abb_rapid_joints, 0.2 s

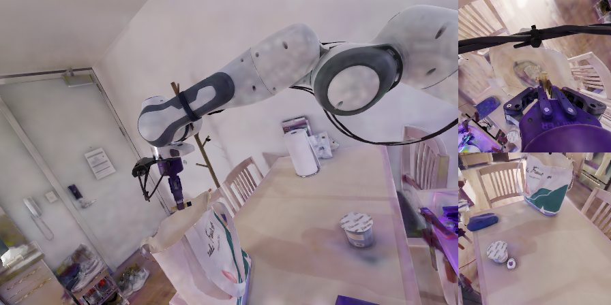R joints 17 45 -15 -53 18 107 134, 791 154 372, 16 14 -98, 77 -64 3, 15. Camera 266 519 620, 56 -79 -24, -81 -46 -37
MoveAbsJ [17.3,44.6,-15.1,-53.3,17.6,106.7,133.7], vmax, fine, tool0;
g_MoveTo 15.3;

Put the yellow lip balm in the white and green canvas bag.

MoveAbsJ [17.3,47.3,-13.9,-59.1,18.0,114.8,131.6], vmax, fine, tool0;
g_MoveTo 0.0;
